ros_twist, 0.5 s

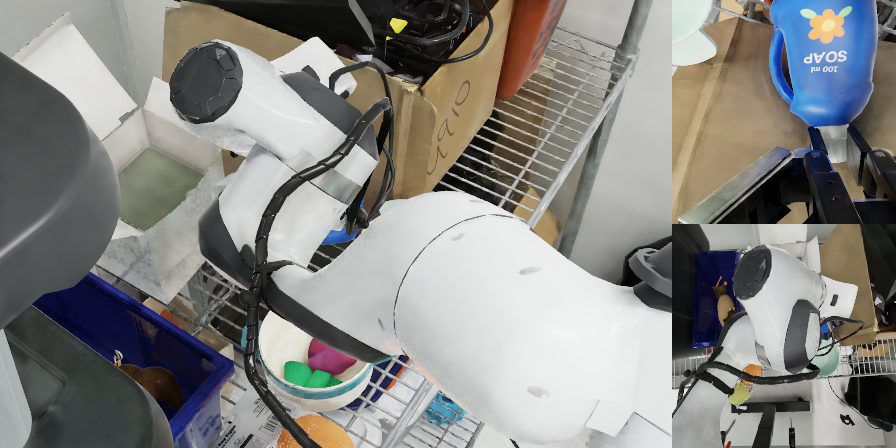R 805 -247 108, 12 -60 -79, 91 39 -16, 20. Camera 352 328 872, 38 -50 -78, -80 -60 0

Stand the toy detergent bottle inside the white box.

twist: {linear: {x: -0.001, y: 0.054, z: 0.141}, angular: {x: -0.09, y: -0.23, z: 0.44}}
gripper: {position: 0.000}
